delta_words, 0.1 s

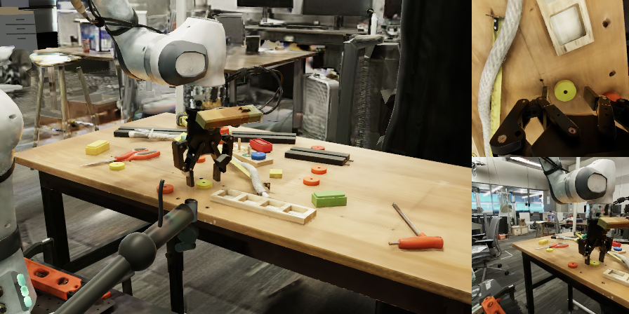R -68 422 1154, -1 100 0, -83 -1 -56, 60. Camera 437, 0 30 95, 100 0 0

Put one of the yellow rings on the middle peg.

R right 1 down 1 away 1 close 1
